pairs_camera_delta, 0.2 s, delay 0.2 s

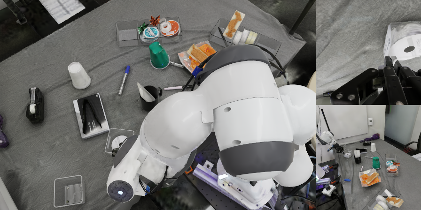R -104 171 1011, -2 -15 99, -98 -18 -5, 3. Camera 1055, -1 -45 -89

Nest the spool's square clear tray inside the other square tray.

position x=-5 y=+1 z=-40 rotation rx=-11.6 ry=-2.5 rz=-2.2 grip=-2
